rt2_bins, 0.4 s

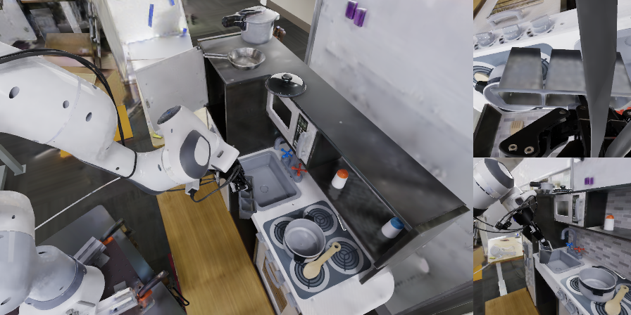R 536 -169 153, 39 -39 -84, 66 75 -4, 7. Camera 189 -473 816, 46 47 -75, 71 -70 0

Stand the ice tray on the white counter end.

0 107 37 134 124 129 75 255
